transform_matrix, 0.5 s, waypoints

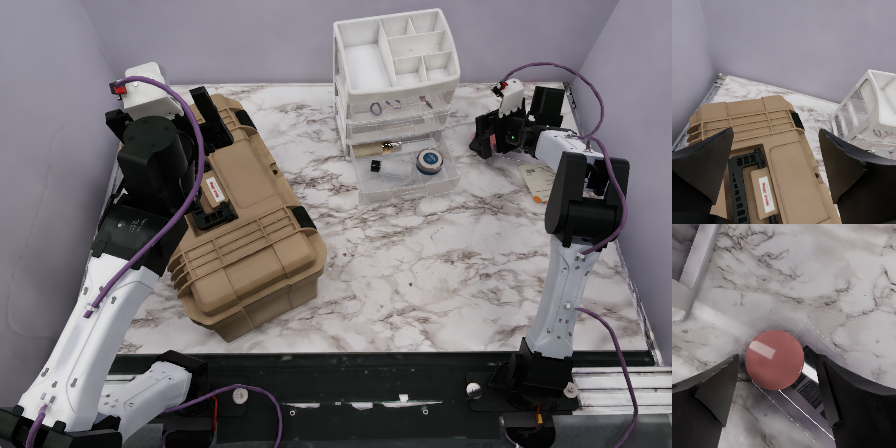R 583 -334 24, 71 38 -59, 47 -88 -1, 76. L 343 264 384, 98 16 -8, 17 -97 18, 87. Camera -165 41 952, 49 -1 -87, -2 -100 0
right matrix: 0.529 0.466 0.710 0.583 0.265 -0.885 0.383 -0.334 0.806 -0.014 -0.591 0.024; gripper: 0.076
left matrix: 0.052 0.168 0.984 0.343 0.196 -0.968 0.155 0.264 0.979 0.185 -0.083 0.384; gripper: 0.087

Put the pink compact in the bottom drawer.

right matrix: 0.530 0.472 0.705 0.582 0.272 -0.881 0.386 -0.332 0.803 -0.013 -0.595 0.022
left matrix: 0.051 0.169 0.984 0.343 0.196 -0.968 0.156 0.264 0.979 0.185 -0.083 0.384
